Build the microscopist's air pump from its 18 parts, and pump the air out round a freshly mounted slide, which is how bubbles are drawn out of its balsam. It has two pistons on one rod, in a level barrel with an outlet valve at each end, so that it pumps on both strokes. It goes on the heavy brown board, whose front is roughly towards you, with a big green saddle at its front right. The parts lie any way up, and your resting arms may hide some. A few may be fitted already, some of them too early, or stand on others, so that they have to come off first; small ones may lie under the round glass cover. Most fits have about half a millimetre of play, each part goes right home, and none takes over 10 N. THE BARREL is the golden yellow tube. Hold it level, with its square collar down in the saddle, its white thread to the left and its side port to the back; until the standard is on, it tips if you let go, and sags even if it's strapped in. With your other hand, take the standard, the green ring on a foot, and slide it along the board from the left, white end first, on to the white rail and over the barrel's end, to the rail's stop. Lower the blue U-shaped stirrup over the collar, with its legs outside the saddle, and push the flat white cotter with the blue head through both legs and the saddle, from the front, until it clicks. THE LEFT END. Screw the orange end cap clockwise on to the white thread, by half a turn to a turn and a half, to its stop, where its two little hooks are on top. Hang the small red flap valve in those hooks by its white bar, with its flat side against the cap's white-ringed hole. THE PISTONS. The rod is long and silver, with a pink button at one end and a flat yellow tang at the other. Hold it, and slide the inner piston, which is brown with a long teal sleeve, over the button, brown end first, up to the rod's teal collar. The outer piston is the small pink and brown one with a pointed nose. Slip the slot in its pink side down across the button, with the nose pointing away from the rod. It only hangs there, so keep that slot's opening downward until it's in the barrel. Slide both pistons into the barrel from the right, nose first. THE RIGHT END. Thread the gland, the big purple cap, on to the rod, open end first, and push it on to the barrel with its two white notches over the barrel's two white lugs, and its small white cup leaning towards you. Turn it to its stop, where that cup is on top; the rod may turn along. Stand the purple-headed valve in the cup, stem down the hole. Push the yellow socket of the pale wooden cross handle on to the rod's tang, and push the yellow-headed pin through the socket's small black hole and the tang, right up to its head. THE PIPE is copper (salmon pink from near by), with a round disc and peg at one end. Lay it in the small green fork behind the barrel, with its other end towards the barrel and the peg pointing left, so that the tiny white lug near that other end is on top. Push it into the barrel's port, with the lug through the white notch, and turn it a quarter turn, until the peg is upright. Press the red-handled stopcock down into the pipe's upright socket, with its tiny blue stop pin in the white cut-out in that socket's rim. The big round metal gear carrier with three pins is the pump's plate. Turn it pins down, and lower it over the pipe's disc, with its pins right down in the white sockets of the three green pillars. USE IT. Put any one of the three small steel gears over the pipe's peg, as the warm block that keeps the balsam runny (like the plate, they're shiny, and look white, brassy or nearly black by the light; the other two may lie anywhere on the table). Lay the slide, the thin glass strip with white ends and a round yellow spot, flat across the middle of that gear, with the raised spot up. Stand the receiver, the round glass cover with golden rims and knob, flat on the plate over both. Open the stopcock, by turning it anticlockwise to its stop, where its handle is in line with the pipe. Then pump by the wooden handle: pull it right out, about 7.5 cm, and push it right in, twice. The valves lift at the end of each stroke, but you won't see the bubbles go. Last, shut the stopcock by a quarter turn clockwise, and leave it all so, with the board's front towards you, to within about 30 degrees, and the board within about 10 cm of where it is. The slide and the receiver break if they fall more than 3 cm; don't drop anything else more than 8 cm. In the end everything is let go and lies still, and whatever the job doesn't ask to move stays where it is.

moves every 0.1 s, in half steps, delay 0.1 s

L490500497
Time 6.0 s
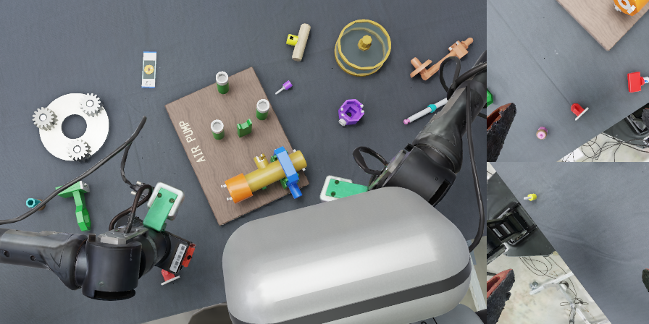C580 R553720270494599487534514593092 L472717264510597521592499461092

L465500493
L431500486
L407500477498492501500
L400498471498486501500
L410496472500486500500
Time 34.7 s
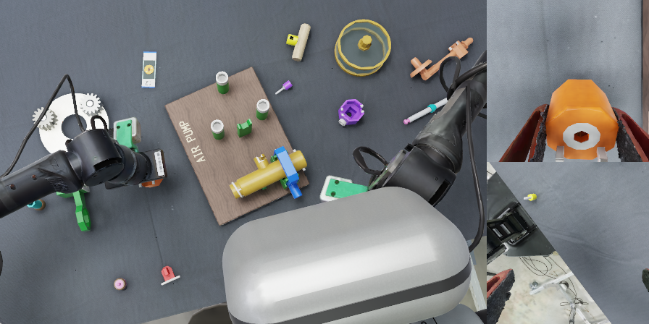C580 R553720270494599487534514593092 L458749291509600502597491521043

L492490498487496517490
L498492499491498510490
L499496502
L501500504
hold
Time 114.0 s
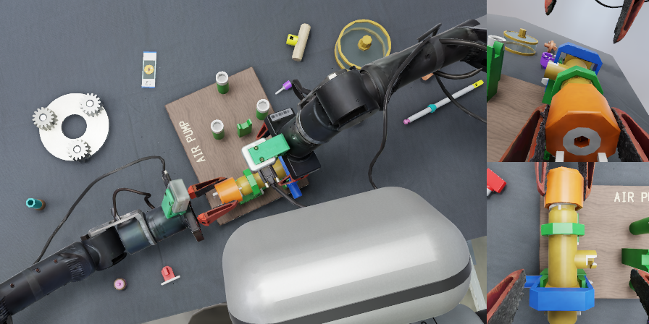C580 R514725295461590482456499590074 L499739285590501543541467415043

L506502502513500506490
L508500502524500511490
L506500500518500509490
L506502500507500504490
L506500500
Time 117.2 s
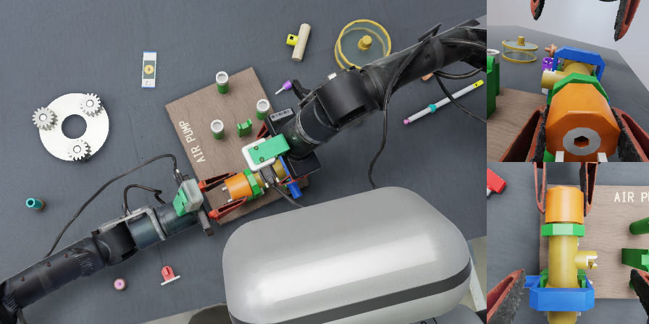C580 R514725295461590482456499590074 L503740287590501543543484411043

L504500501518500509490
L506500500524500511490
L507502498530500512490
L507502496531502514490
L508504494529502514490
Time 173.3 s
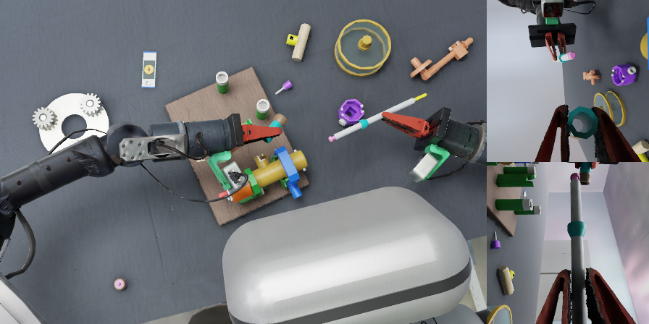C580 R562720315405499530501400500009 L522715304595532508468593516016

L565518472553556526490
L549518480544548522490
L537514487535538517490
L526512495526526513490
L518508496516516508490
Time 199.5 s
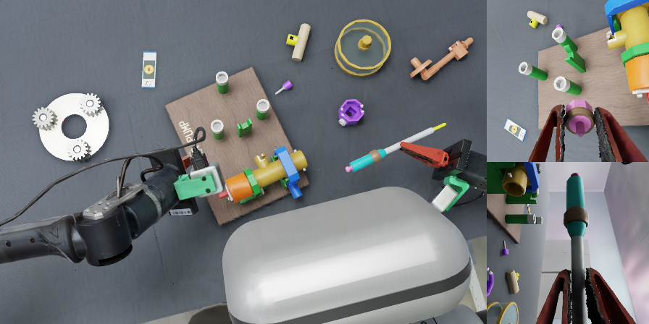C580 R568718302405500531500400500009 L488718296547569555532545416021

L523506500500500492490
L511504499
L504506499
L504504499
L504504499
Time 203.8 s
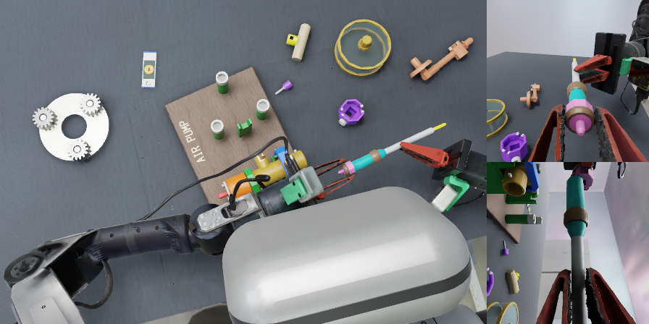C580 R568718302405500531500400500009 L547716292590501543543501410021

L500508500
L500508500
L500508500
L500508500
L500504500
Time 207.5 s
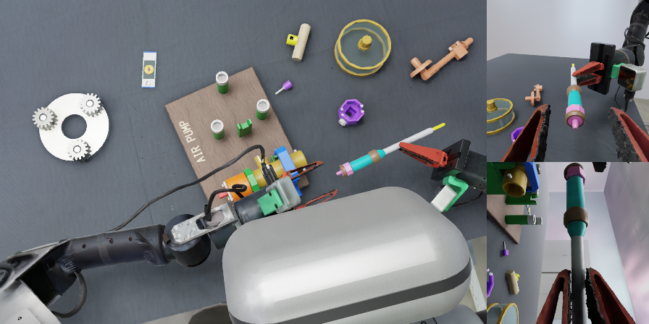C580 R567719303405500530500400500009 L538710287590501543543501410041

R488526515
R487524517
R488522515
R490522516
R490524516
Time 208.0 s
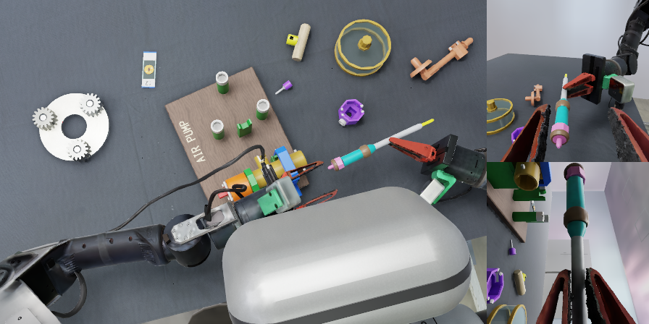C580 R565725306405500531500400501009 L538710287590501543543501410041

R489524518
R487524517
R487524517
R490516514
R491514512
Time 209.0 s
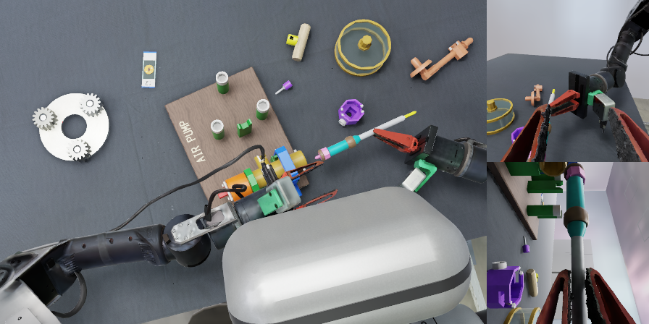C580 R561734312405500530500400501009 L538710287590501543543501410041

R494512509
R494510509
R494508509
R496506509
R496504507
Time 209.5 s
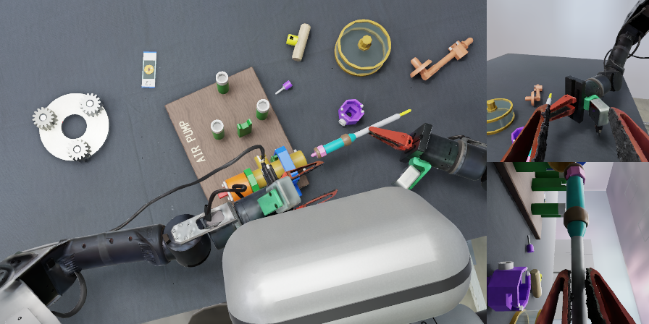C580 R560737313405500530500400501009 L538710287590501543543501410041

R497504505
R497506503
R498506501
R498506499
R498506499
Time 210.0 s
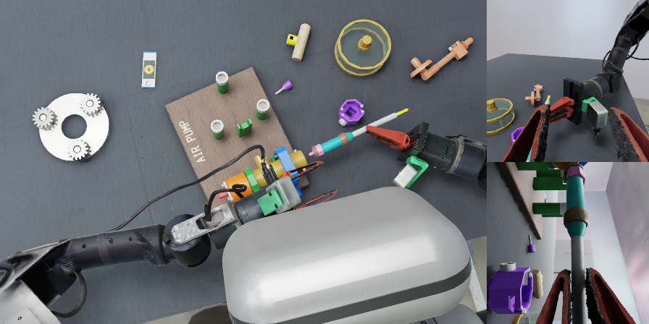C580 R559738314405500530501400500009 L538710287590501543543501410041

R498506499
R498506499
R498506499
R498506499
R498506499
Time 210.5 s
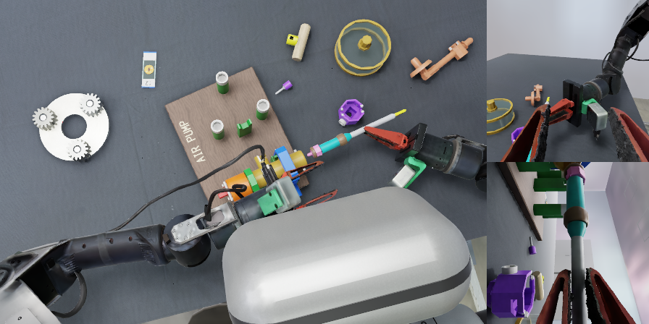C580 R558739314405499530501400501009 L538710287590501543543501410041

R498508499
R498508499
R500506500
R500506500
R499506502
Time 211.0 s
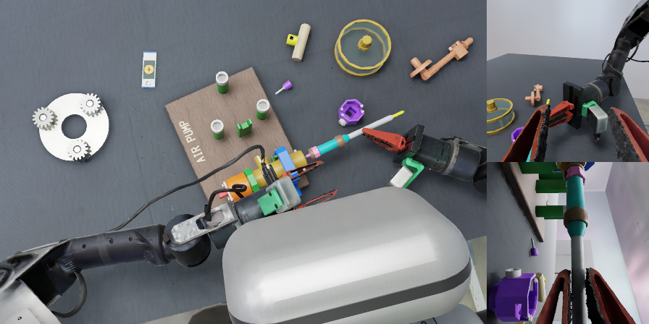C580 R558740313405499530501400501009 L538710287590501543543501410041

R500504500
hold
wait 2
R498502499
R496502499
R495502497
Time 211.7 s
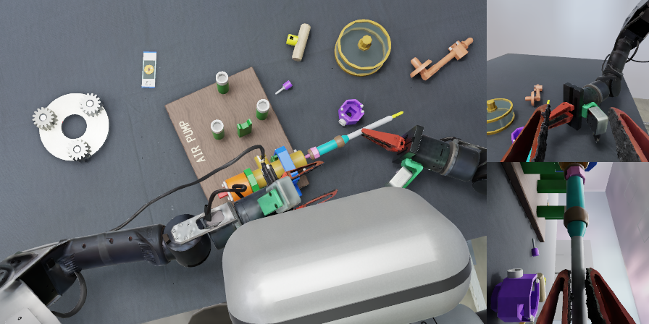C580 R557740313405499530501400500009 L538710287590501543543501410041

R495502497
R495502497
R495502497
R495500497
R493500494
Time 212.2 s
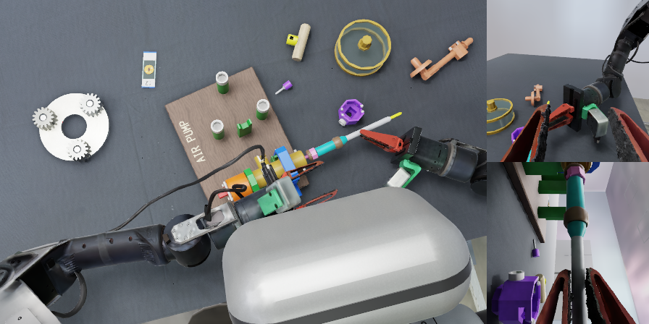C580 R557740313405500530500400499009 L538710287590501543543501410041

R493500494
R493500494
R493500496
R493500496
R493500496
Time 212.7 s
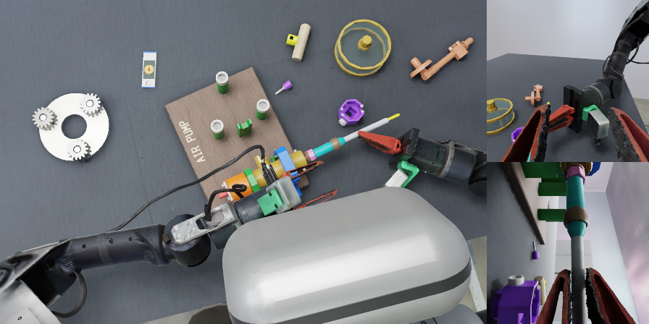C580 R556741312405500530500400499009 L538710287590501543543501410041

R495500497
R497500497
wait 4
R499500498
R496500499
R494500498
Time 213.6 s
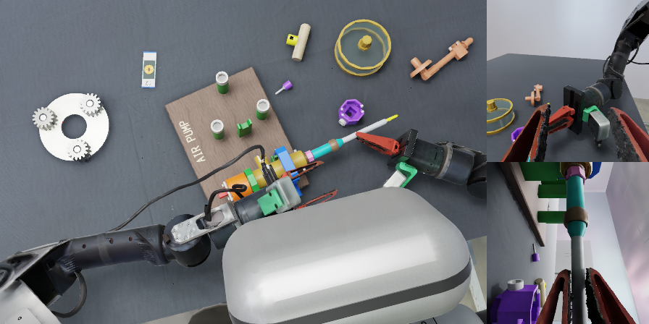C580 R555741312405500530500400500009 L538710287590501543543501410041

R496498499
R496498499
R496500499
R494500498
R496500499
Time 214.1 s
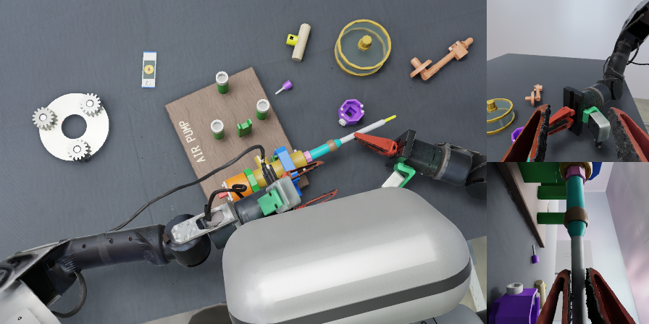C580 R554740311405499530500400499009 L538710287590501543543501410041

R496498499
R496498499
R495498497
R495500497
R494500498
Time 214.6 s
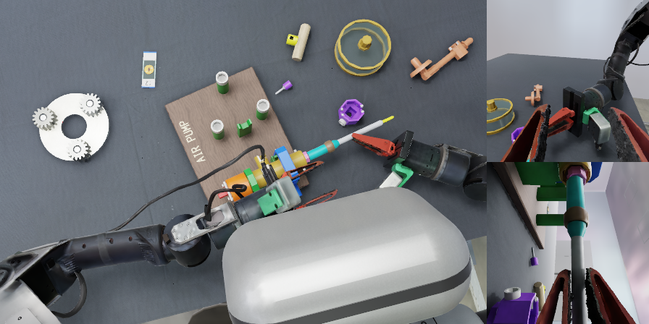C580 R553740311405500530500400499009 L538710287590501543543501410041

R496500499
R496500499
R496500499
hold
hold
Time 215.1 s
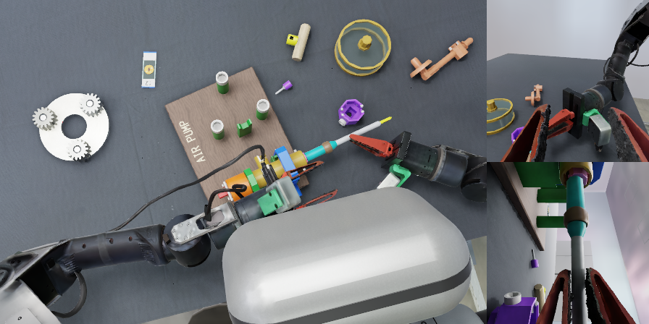C580 R552740310405500530500400500009 L538710287590501543543501410041

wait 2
R495500497
R487498493
R482498491
R480500491
R480500491
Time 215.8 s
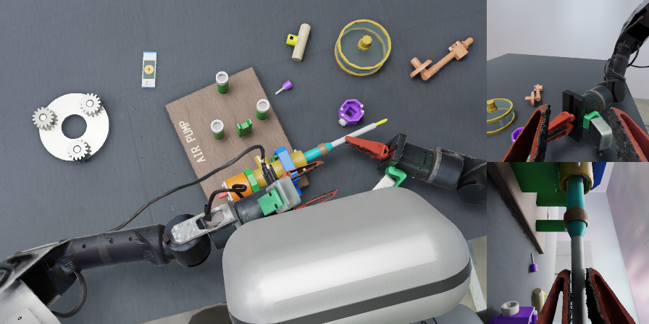C580 R549740309405500530500400499009 L538710287590501543543501410042

R482500489
R484500490
R484500492
R482500491
R482500491
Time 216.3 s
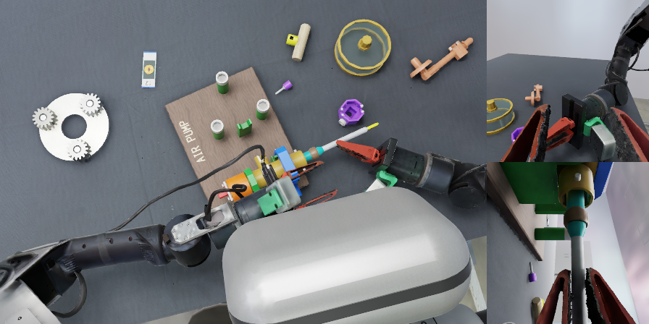C580 R545740307405499530500400499009 L538710287590501543543501410042

R482500489
R482500489
R480500489
R482500491
R484498492
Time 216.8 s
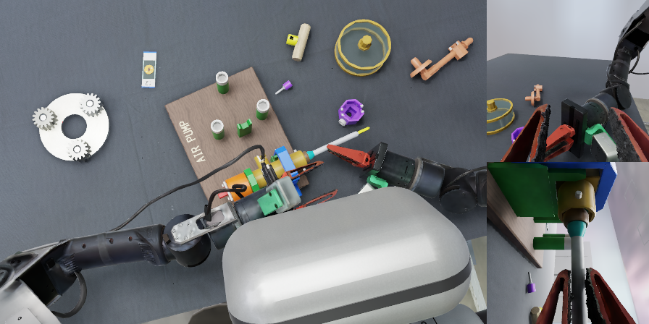C580 R541740305405499530500400499009 L538710287590501543543501410042

R486498492
R486500492
R486500492
R486500492
R491500496
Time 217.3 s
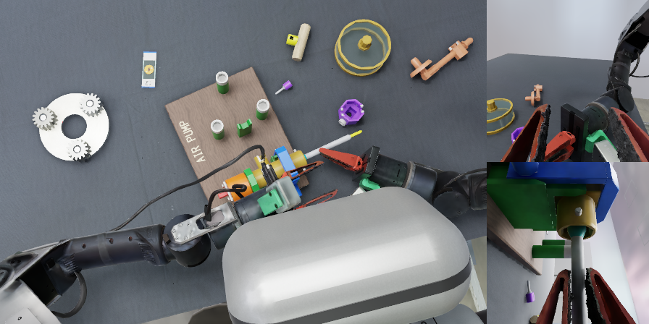C580 R537740304405499531500400499009 L538710287590501543543501410042

R493500496
R493500496
R491500494
R491500494
R493500496
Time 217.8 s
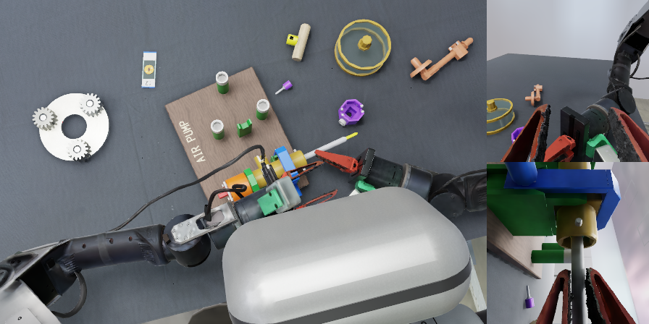C580 R536740303405499531500400499009 L538710287590501543543501410042

R493500496
R493500496
R493500496
R495500497
R495500497
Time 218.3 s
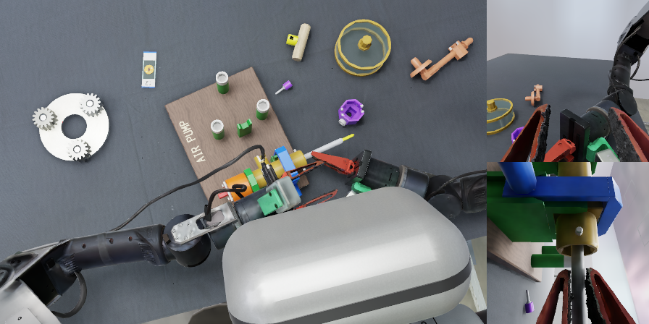C580 R534740302405499530501400499009 L538710287590501543543501410042

R495500497
R495500497
R495500497
R495500497
R495500497
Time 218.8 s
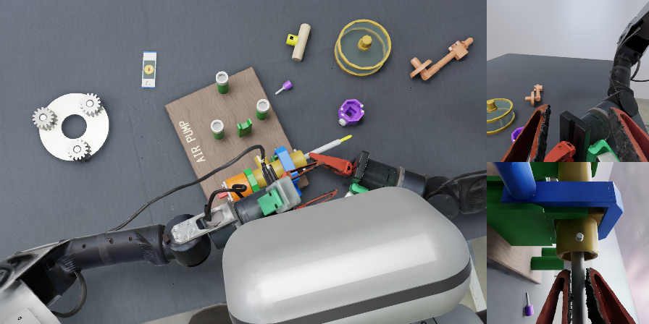C580 R533740302405499531501400499009 L538710287590501543543501410042

R495500497
R495498497
R497498497
hold
hold
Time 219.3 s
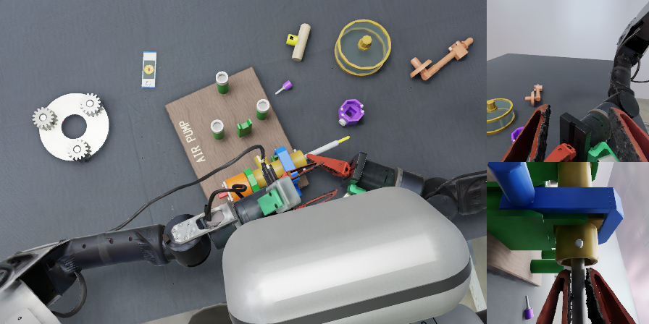C580 R532740301405499530500400499009 L538710287590501543543501410042

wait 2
R498500499500500500540
R500500500500500500540
R500500500498500499540
R501502502498500499530
R501502502500500500516
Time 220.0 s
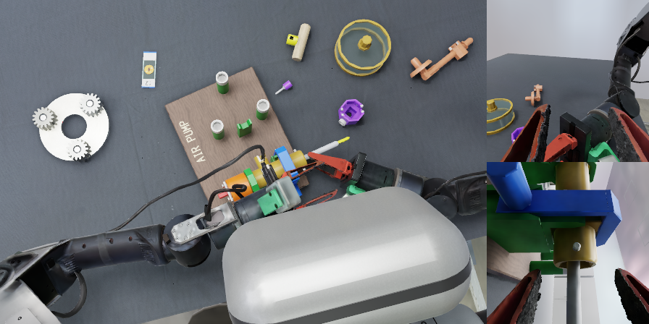C580 R532740301405499530501400500061 L538710287590501543543501410042

R501504502501500498506
R502502501
hold
hold
R511502499
R520500495
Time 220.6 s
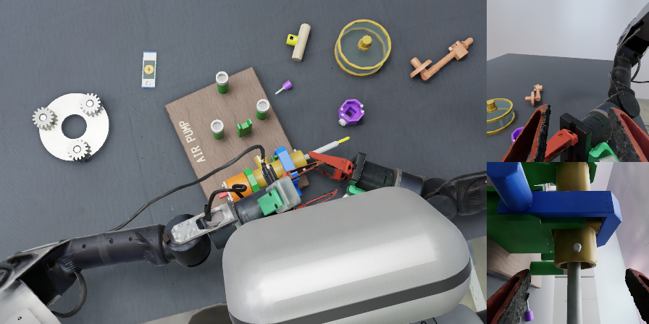C580 R532740301405499530501400500067 L538710287590501543543501410042

R526500495
R529500493
R524500494
R522500494502502501500
R520500495
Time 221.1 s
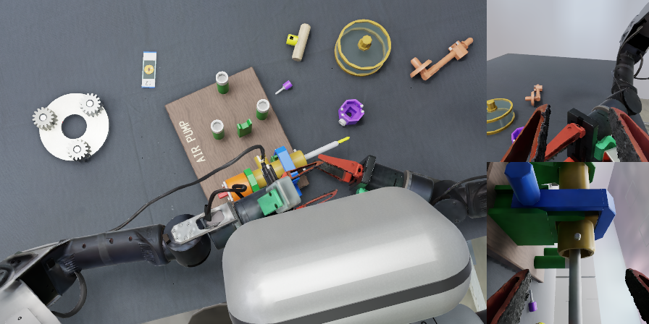C580 R537740299405499530500400500067 L538710287590501543543501410042

R522476494
R528450495
R521462497
R514488504
R503498503
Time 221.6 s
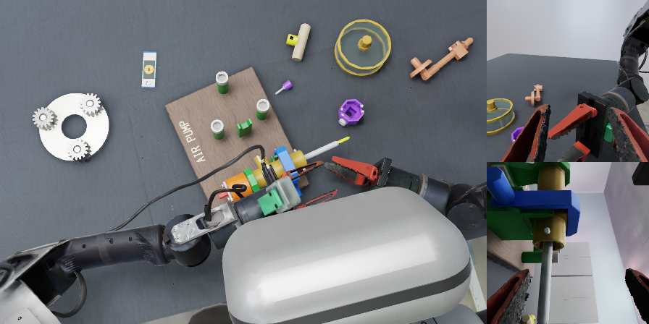C580 R541734298405499531501400500067 L538710287590501543543501410042

hold
hold
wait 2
R499500502499498498500
R495502503495494497500
R490500508491488494500
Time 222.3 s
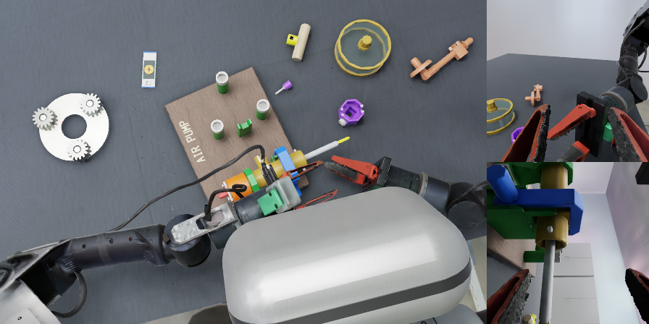C580 R541734298404501529499400501067 L538710287590501543543501410042

R486502513487484488500
R485498517484482483500
R487496519480480480500
R492492521479480478500
R500490523480480474500
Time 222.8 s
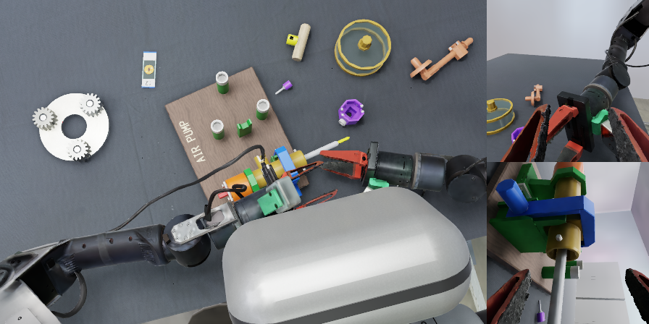C580 R537736300403520510482403517067 L538710287590501543543501410042

R507488520479482472500
R513486522479486472500
R519484522481488470500
R524482519485490471500
R526480517486494474500
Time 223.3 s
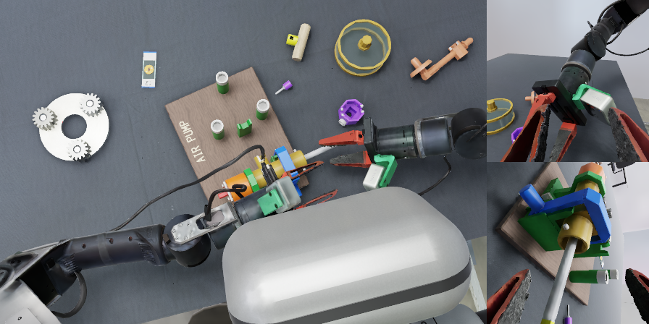C580 R541735303411545490454417532067 L538710287590501543543501410042

R525482515488496476500
R520484511492498481500
R513488507496500491500
R505494503
R504500501
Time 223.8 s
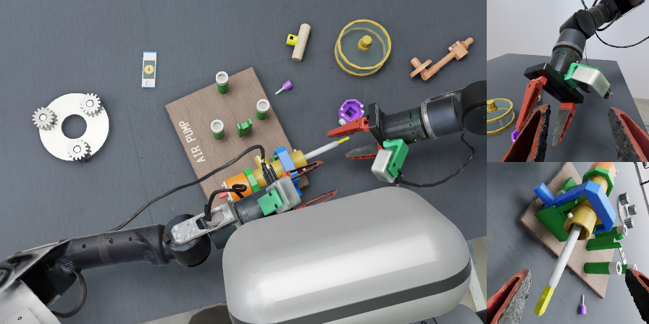C580 R545732305418556485443426537067 L538710287590501543543501410042

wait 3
R501504502497500495500
R502514507493498488500
R502526515489498479500
R500538523486500467500
R500540531485502461500
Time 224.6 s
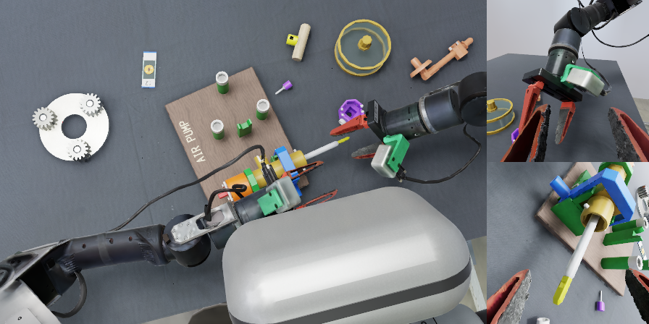C580 R548738307429567480432441544067 L538710287590501543543501410042

R503536542487504455500
R507530552489508449500
R507520558493510448500
R509508558496512451500
R510498556500516454500
